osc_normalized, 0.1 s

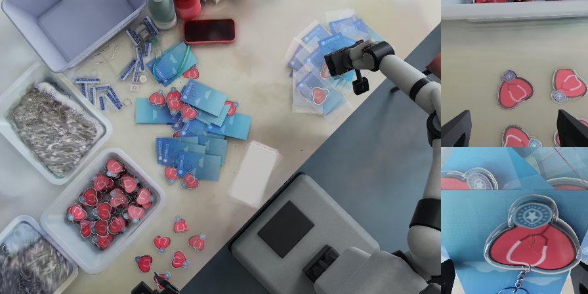R 428 -472 74, 26 -11 -96, 37 93 0, 79. L 364 401 138, 68 -2 -73, -3 -100 0, 60. Camera 424 63 1536, 5 -6 -100, -71 -70 0

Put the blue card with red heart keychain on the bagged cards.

[0.006, -0.004, -0.022, 0.000, 0.000, 0.000, -0.65, 0.000, 0.000, 0.000, 0.000, 0.000, 0.000, -0.35]
